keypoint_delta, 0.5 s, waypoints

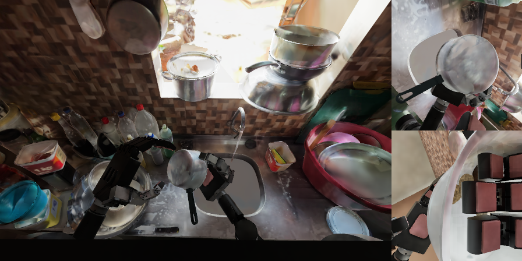R -14 563 366, 0 -62 78, -93 29 23, 0, tips -18 92 163, -18 100 130, -25 99 89, -23 120 66. L -119 512 256, 97 -23 8, 0 -33 -94, 100, tips -28 -95 161, 20 -200 201, 14 -225 176, 12 -242 144. Base. Camera 862, -1 75 66, 100 1 0

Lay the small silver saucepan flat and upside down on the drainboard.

R500500500500500500500501500t500500500i499501501m500500500 L515519501501502496498498508t500500500i509495503m509495503r508495503 B500500501
